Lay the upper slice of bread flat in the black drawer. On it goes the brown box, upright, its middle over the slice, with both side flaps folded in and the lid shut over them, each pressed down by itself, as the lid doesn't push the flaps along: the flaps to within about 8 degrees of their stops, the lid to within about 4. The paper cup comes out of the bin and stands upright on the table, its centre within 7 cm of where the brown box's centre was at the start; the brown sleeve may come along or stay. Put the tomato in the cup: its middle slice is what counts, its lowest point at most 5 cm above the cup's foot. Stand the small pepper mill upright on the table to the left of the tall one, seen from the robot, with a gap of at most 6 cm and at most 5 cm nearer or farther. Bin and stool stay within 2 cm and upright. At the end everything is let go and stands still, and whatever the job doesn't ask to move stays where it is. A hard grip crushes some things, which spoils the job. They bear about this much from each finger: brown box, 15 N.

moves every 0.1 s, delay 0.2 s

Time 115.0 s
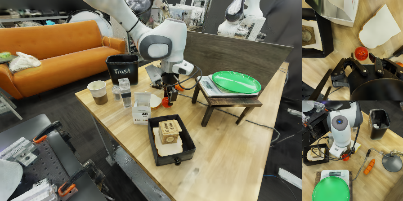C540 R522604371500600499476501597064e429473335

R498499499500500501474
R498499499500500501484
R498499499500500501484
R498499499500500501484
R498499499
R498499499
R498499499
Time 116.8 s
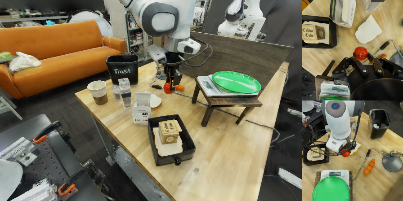C540 R523584373498600502475498597052e425464330

R497498496498502498490e497494496
R499496498
R501496499
R502496501
R501498501
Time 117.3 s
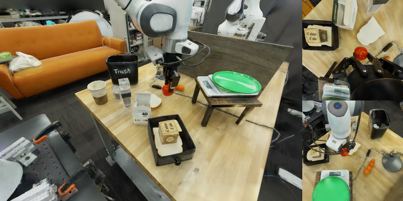C540 R521584371499600498477501597052e424463330

hold
R500502502
R500502502
R501502502
hold
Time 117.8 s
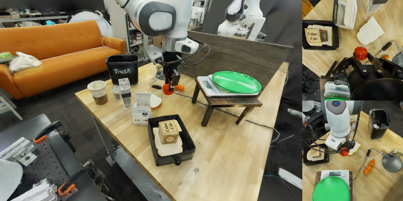C540 R521583371500600499477501597052e424462329

R502501500
R502500499
R502500500
hold
hold
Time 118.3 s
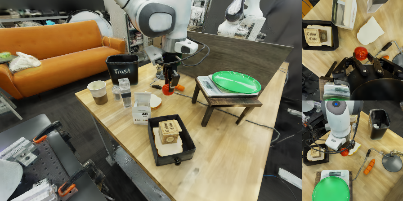C540 R521584371500600499477500597052e424462329

R501499502
R501499502
hold
hold
hold
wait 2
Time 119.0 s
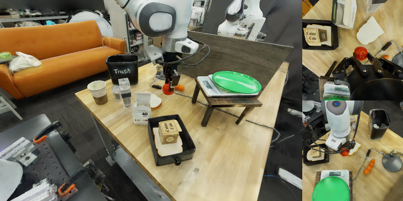C540 R521583371500600500477500597052e423460328

R481480501
R463459503
R439436506
R419421505
R406425503501501503490
R401436499502501505490
R396459496502501506490
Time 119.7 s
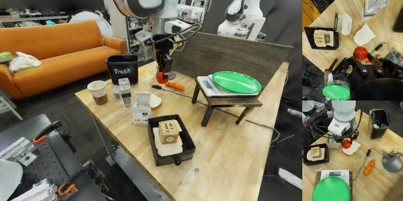C540 R508563376505600497476504597052e414450318

R394477495502501506490
R391496496502501506490
R391508497502501505490
R394520499503501505490
R398528502503501504490
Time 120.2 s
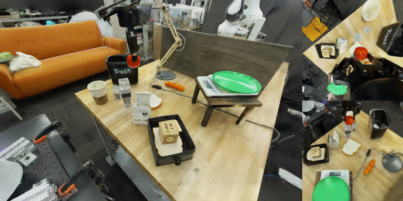C540 R474552379503600497476504597052e406437295

R405538502503501503490
R413544501502501502490
R430544499
R444541498
R468529497
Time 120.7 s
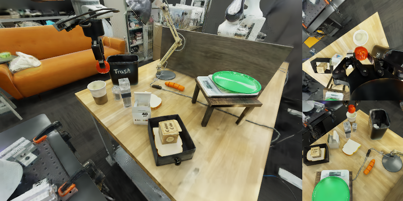C540 R440563381501600499475501597052e405435286

R485519497
R495512497499503502490
R498508498500503502490
R498508498500503502490
R498508498500503502490
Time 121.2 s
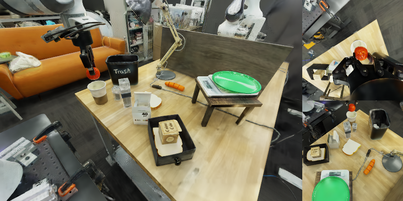C540 R432568381502600500475501597052e404435288

R499508497
R500506498
R500504499
hold
hold
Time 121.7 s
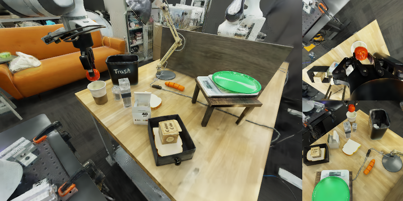C540 R432570381500600499478500598052e403435289

hold
hold
hold
hold
hold
